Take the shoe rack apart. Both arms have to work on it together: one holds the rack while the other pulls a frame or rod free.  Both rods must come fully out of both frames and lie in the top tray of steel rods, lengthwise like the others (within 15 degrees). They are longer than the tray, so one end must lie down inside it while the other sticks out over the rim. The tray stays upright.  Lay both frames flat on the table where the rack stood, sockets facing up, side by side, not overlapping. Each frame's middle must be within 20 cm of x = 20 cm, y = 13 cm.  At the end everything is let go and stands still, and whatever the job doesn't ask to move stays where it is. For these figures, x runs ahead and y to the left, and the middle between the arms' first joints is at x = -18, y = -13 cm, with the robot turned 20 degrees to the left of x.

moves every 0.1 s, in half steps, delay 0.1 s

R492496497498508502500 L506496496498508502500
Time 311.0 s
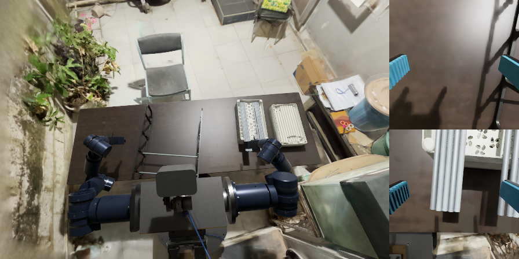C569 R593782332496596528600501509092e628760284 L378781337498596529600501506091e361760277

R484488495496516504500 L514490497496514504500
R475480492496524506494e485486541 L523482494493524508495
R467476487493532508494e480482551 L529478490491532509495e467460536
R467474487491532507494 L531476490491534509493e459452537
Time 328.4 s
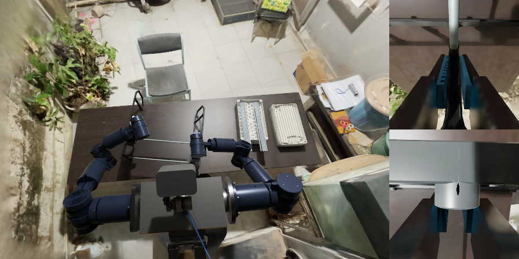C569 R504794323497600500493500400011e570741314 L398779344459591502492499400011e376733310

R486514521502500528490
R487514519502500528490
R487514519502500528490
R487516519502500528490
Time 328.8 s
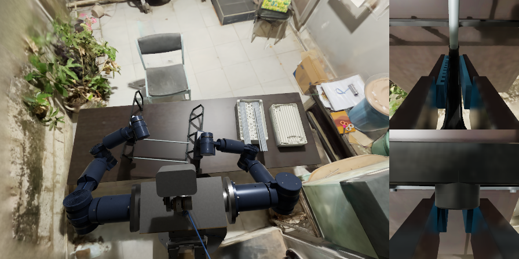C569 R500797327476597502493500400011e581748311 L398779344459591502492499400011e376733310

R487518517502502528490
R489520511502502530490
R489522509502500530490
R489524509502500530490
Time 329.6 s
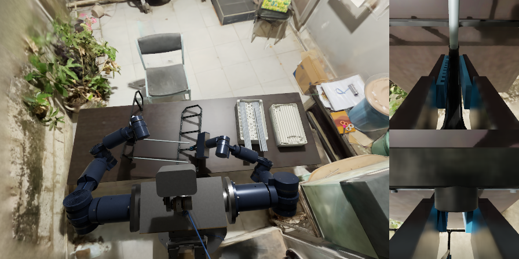C569 R494805331436577505493501400011e602762295 L398779344459591502492499400011e376733310

R496528500500502522490
R498528500500502520490
R496528500500500520490
R496528500500500520490
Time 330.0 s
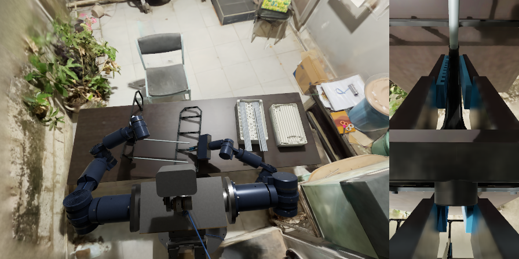C569 R493811332423564506493501400011e609765287 L398779344459591502492499400011e376733310

R496528500500500520490
R498522500501500516490
R498516500499502512490
R498508500500502506514
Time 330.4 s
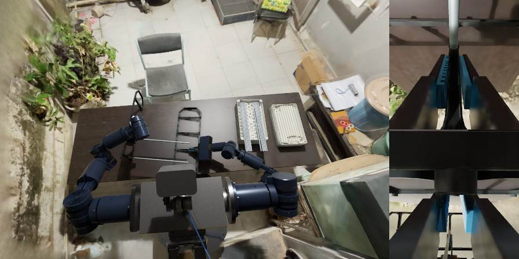C569 R492815332416554507493501400011e611766283 L398779344459591502492499400011e376733310

R500502500500500502514
R502500500500500500507
hold
hold
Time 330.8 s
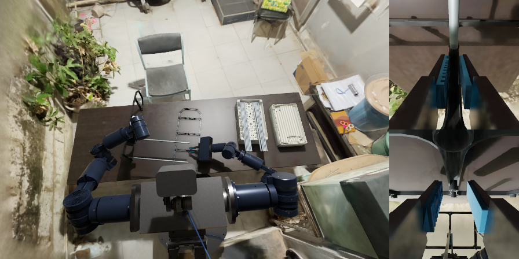C569 R492816332416553506493500400025e611766283 L398779344459591502492499400011e376733310

hold
R504480502500500494508
R508462503499500490508
R513438513501498482509
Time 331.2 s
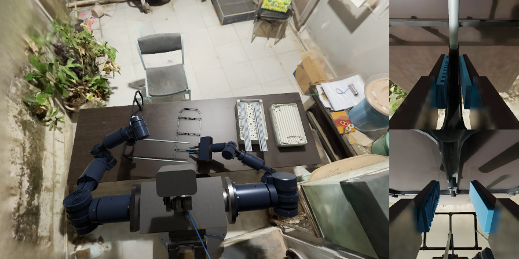C569 R493814331417556506492499400032e611766284 L398779344459591502492499400011e376733310

R516420521500498476507
R506418531500498474500
R494424532500500474500
R466430523502500478500
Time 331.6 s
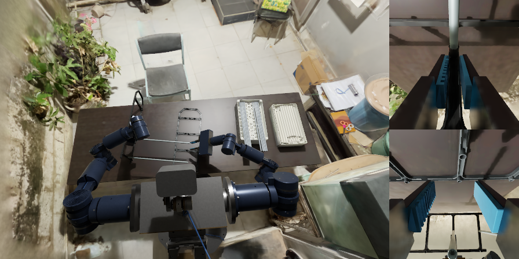C569 R495796337430571505492498400040e605759297 L398779344459591502492499400011e376733310

R443438516501498484500
R427444510501498486500
R419448508501498488500
R417448504501498488500
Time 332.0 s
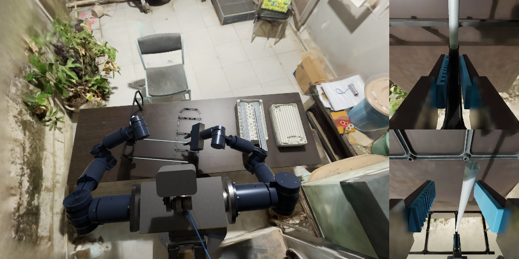C569 R482786340437577505492500400040e590751310 L398779344459591502492499400011e376733310

R419446504501500488500
R436456503501500490500
R452468500501498492500
R476484500
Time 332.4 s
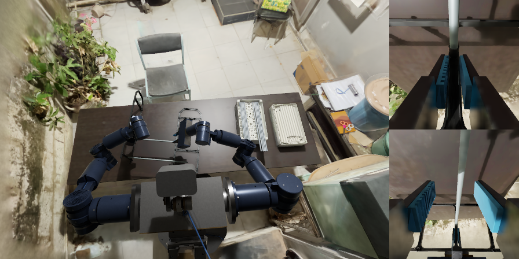C569 R468776341443582504493500400040e573740316 L398779344459591502492499400011e376733310

R492494499e484502495
Re495508492
hold
hold
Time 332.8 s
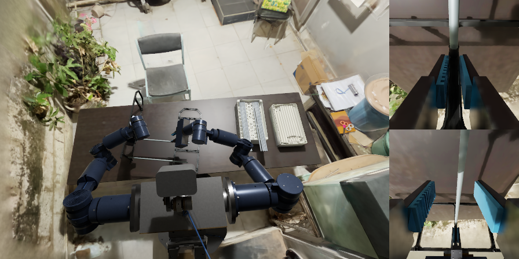C569 R466775341444583504493501400040e569738316 L398779344459591502492499400011e376733310

hold
R488526497500502500500e495512490
R469574490e484528473
R465584483e482532469
R483542489e491518481
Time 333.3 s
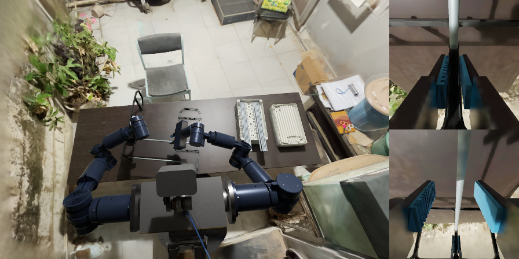C569 R462787339445583505492501400040e567741313 L398779344459591502492499400011e376733310

R496508496
hold
hold
hold
R500500500500502500461
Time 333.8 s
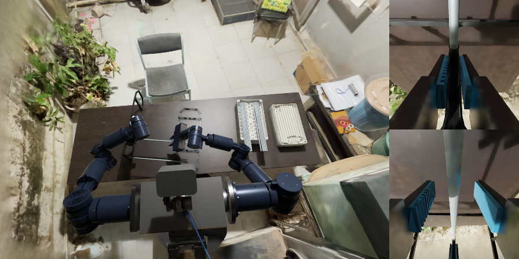C569 R461788338445583505492500400040e566742311 L398779344459591502492499400011e376733310

R500500500500502500461
R500500500500500500478
R500500500500500500493
R500500500500500500493
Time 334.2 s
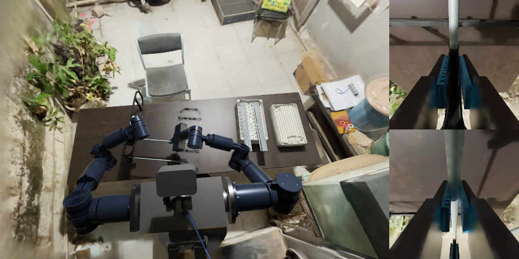C569 R461788339445583505492501400008e566742311 L398779344459591502492499400011e376733310

R500500500500500500493
R504500500
R508500499
R516500497
R524502498
R528502498
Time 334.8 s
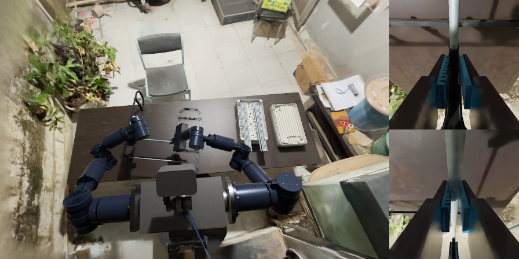C569 R464788338444583505492501400008e569744312 L399779344459591502492499400011e376733310

R528502498
R542486503
R556470504
R566462507
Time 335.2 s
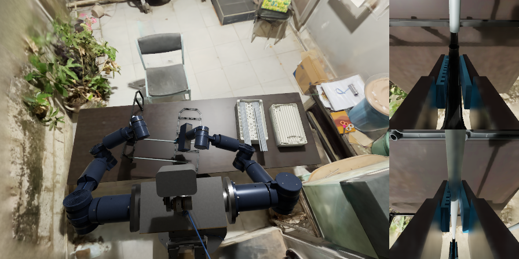C569 R471786338445583505492501400008e575745312 L399779344459591502492499400011e376733310

R570460507
R556466506
R542476505
R522488502
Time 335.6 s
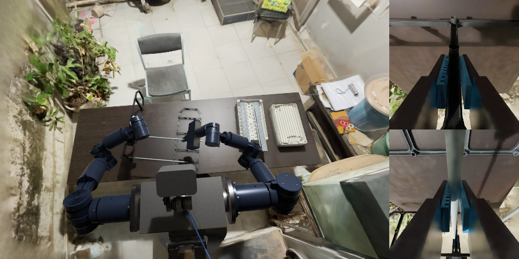C569 R483778339445583505492501400008e583745314 L399779344459591502492499400011e376733310

R506498500
hold
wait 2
R512500507498506502493e508508495
R542502523496520504493e526526480
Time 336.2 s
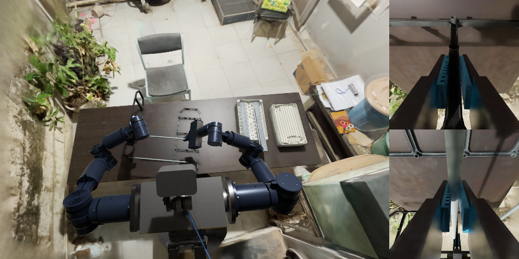C569 R485777339444583505491500400008e587747313 L399779344459591502492499400011e376733310

R589510547494540504493e549548460
R641518565492560503493e569564439
R695526573492576501493e585570416
R746532565492590499493e594566399
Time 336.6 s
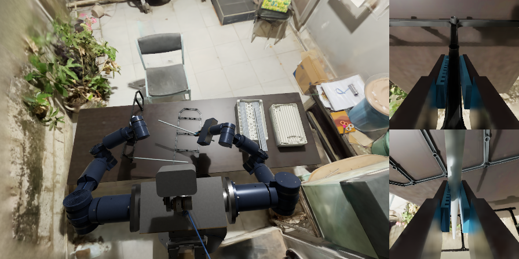C569 R514779352448582524451494413008e599757301 L399779344459591502492499400011e376733310

R787534544492598495493e597556383
R808528514495600492493e593540381
R800514483497596490493e585524384
R766500458499584488493e570510399
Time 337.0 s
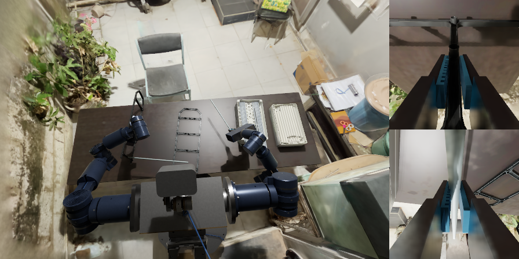C569 R568784357474584547408494461008e615766282 L399779344459591502492499400011e376733310

R706490452501564488493e552500422
R621490465503538492493e532498452
R545496485500514496493e511498481
R508500497
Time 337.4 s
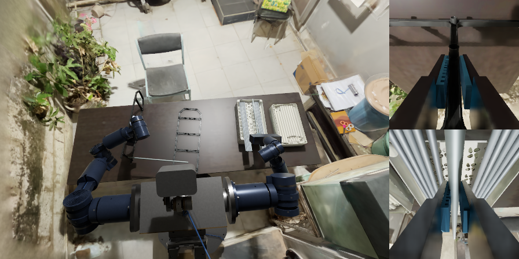C569 R605782349501585553400501500008e625767267 L399779344459591502492499400011e376733310

hold
hold
hold
R500516506496500500493e498500500
R497550518486500501493e493502510
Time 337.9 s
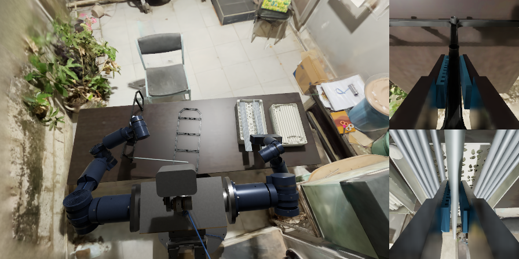C569 R605783349501585552400501500008e625767267 L399779344459591502492499400011e376733310

R494574524480500500493e489502519
R493562517484500501493e491500515
R495528508494500502493e496500506
R500504502
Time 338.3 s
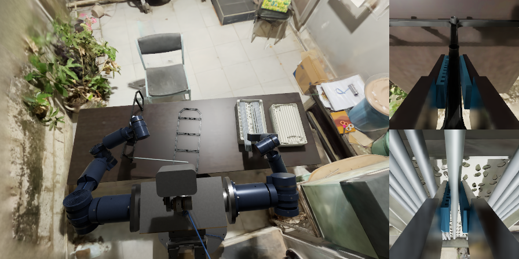C569 R604795353501591542400501501008e624767270 L399779344459591502492499400011e376733310

hold
hold
hold
R498500500500498500514
R500500500498498500506
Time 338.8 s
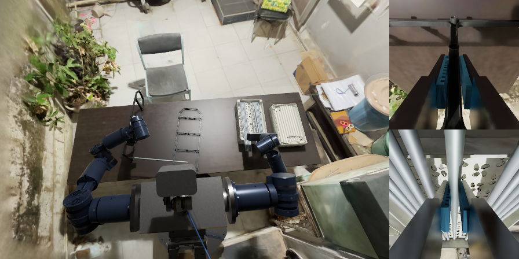C569 R604795353501591542400501500012e624767270 L399779344459591502492499400011e376733310

hold
hold
hold
hold
